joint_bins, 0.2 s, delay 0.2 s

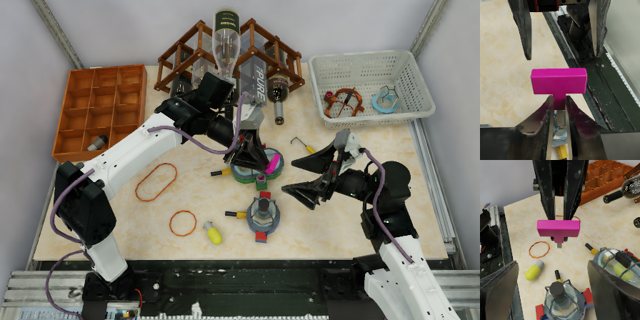R joints 11 37 25 17 -59 15, 193 -123 266, 37 93 5, 92 -35 -20, 71. L joints -39 102 92 -41 70 38, 219 -66 257, -42 -87 -26, -90 38 19, 12. Camera -153 -37 957, 48 4 -87, 0 -100 -4

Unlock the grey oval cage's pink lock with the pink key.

133 132 131 128 134 127 205 128 128 128 128 128 128 0
